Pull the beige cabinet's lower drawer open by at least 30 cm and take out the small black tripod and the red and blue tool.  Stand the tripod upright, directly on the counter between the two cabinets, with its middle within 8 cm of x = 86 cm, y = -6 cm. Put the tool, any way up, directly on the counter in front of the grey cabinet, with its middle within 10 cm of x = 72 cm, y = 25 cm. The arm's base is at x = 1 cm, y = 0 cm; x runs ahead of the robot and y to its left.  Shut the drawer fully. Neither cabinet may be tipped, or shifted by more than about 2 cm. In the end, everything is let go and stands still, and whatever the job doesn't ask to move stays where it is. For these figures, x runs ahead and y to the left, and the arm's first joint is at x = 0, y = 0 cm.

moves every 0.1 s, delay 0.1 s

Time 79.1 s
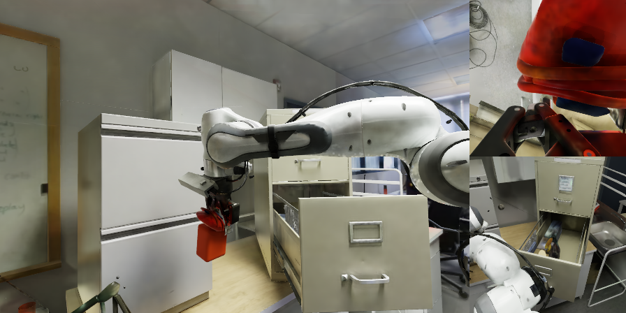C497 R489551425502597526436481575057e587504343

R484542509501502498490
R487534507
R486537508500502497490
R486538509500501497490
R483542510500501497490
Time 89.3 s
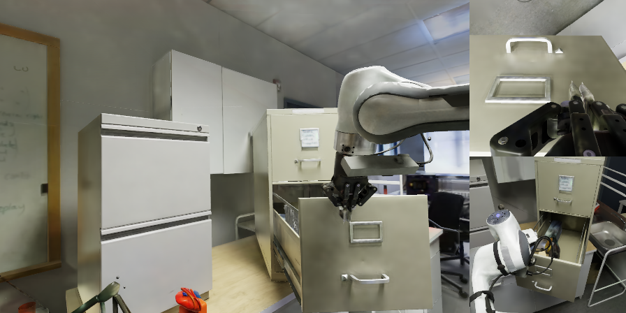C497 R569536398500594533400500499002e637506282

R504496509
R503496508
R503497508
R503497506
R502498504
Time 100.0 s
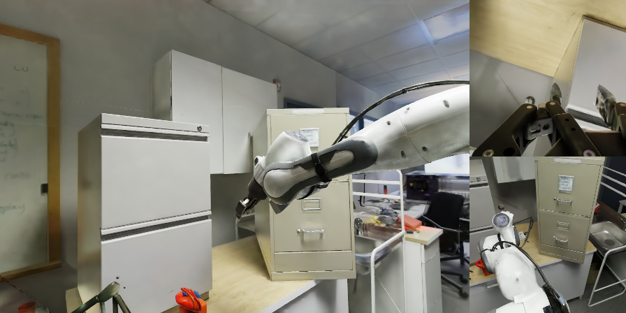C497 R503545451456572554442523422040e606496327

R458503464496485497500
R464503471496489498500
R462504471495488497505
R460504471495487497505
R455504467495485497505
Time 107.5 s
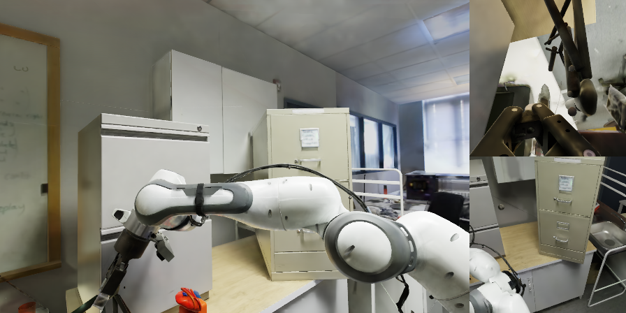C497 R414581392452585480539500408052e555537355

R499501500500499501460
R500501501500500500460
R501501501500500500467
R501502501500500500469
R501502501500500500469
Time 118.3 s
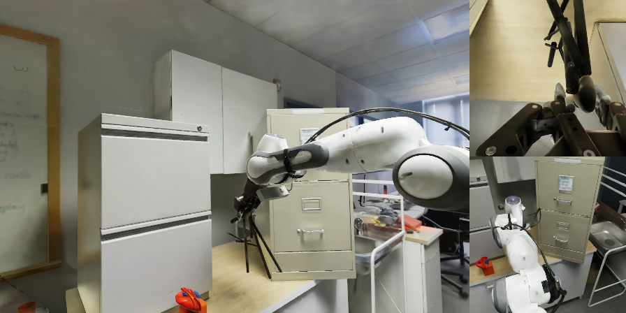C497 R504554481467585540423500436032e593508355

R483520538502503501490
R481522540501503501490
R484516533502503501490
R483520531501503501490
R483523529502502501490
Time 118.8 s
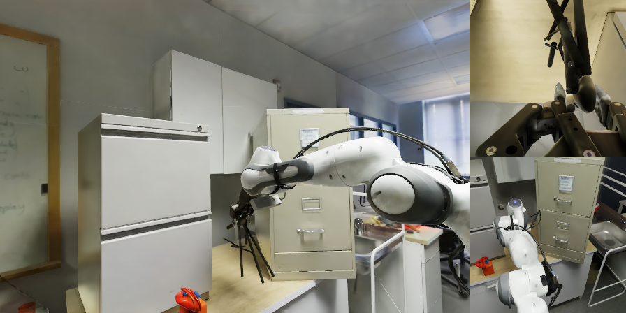C497 R500564491467585540423500436032e588517365

R482525527502502501490
R485519522502502501490
R486518518502502501490
R488514515502502501490
R490513512502502501490
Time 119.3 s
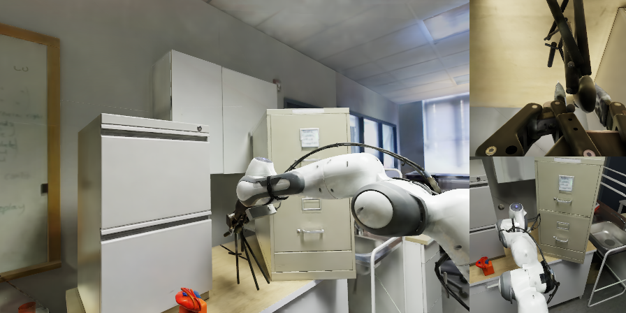C497 R496573497466585540423499436032e584524371

R491511511502502501490
R492509510502502500490
R492507509502502500490
R493503507502502500490
R494503506502502501490
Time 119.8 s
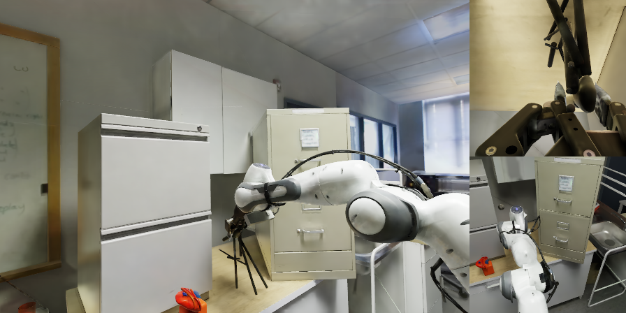C497 R495578499466585539423499436032e583528374

R495503505502502501490
R496505504502502501490
R497505503502502500490
R497504502
R498502502
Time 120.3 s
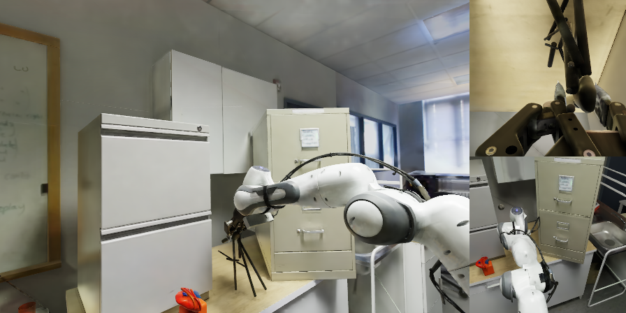C497 R494580500466585540423499436032e582529374

R498500501502502500527
R498499501502502500527
R498498501502502500527
R498499500501502500520
R499501499501502500511
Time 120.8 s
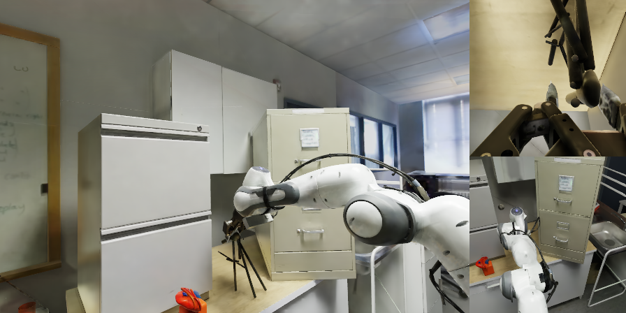C497 R494580501466584541423499436056e582529375

hold
R502502500
R503503499
R503502499
R502501499
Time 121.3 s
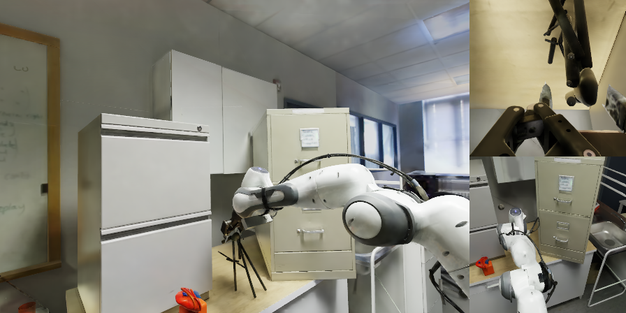C497 R493580501466584542422500438059e581529374

R502500498
R501499498
R501499498
R501498498
R501499499
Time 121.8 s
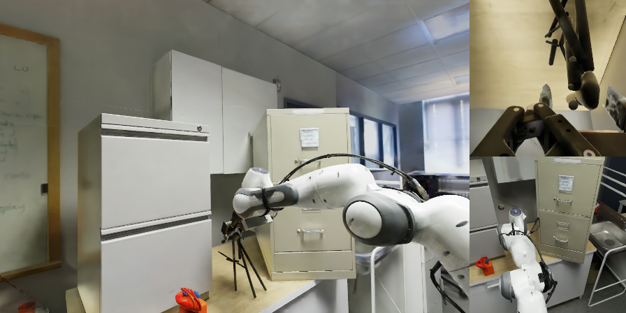C497 R494580501466584542422500438059e582529374

hold
hold
hold
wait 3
R507482491
R514463482
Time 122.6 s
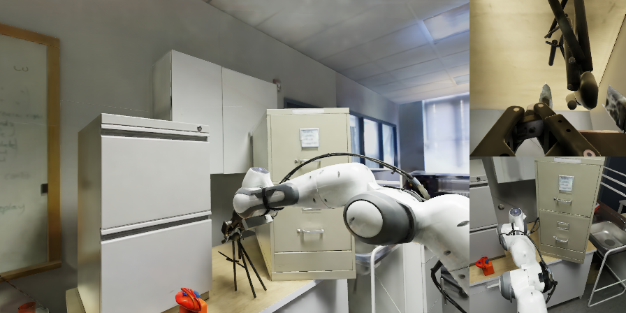C497 R494580500467584542422500438059e583526372

R522449472500500500509
R528441463499500500509
R533443455497500499524
R534447450496499499516
R524467459496499500515
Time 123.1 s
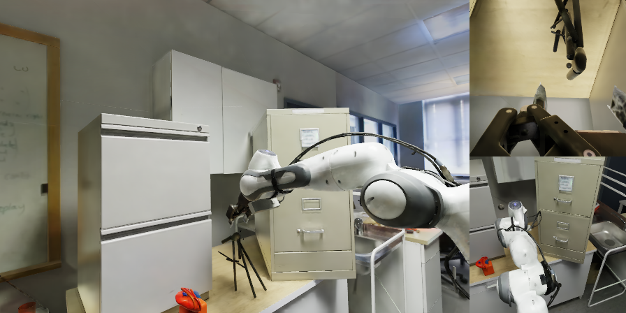C497 R503559492467583545421502439078e588516364

R513485471496499500506
R504500482497498501500
R498508490497498501500
R496508494497498502500
R494503496498498502500
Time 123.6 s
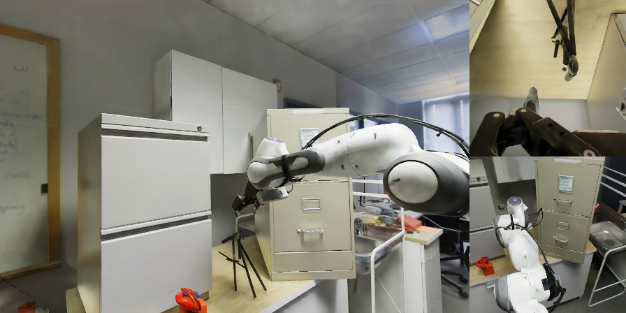C497 R507555485469585543421502439084e593509357

R495499498
R496497500
R497497501
R499497502
R499498502
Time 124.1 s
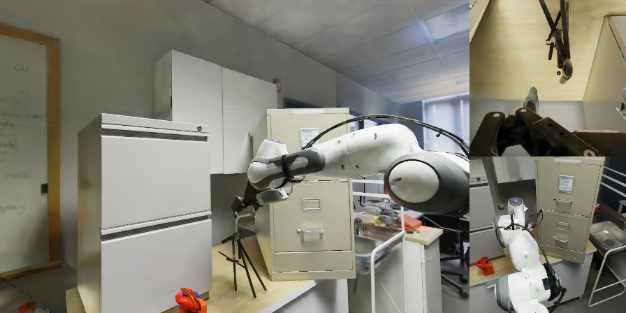C497 R506555484467585542422500438084e593509357

R499498502
R499498502
R499499501
hold
hold
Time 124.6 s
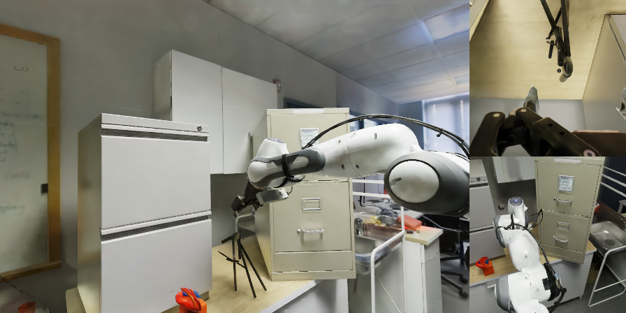C497 R506555485466584542422500437084e593509357

hold
hold
hold
hold
hold
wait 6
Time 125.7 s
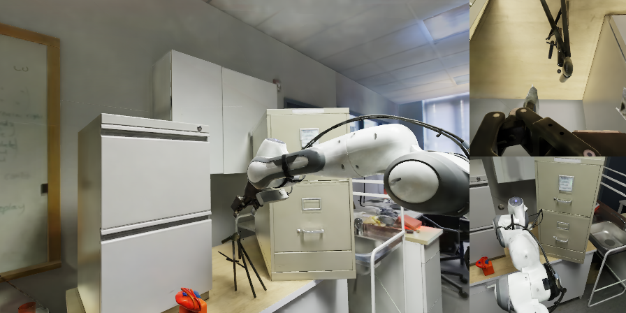C497 R506555485466584542422500437084e593509357

done
